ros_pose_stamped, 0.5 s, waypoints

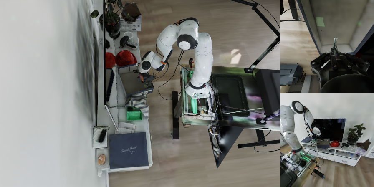R 485 -138 387, 19 -41 -89, 95 30 7, 10. Camera 410 802 1783, 3 -46 -89, -100 -8 1
pose: {position: {x: 0.4854, y: -0.1381, z: 0.3869}, orientation: {x: 0.581, y: 0.781, z: -0.109, w: 0.204}}
gripper: {position: 0.0098}

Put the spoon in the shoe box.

pose: {position: {x: 0.5018, y: -0.1511, z: 0.3026}, orientation: {x: 0.582, y: 0.778, z: -0.112, w: 0.208}}
gripper: {position: 0.0000}
